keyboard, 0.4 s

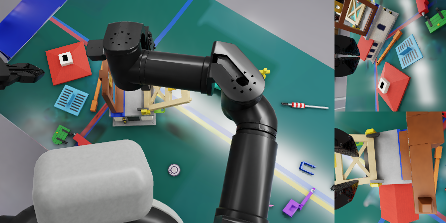R -57 937 394, 11 99 3, 5 -3 100, 48. L -388 921 404, 61 73 32, -58 14 80, 0. Camera 1114, 0 96 29, 100 0 0

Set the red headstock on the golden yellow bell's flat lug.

R> a19 f3 s40 i1 e4 j5 z2
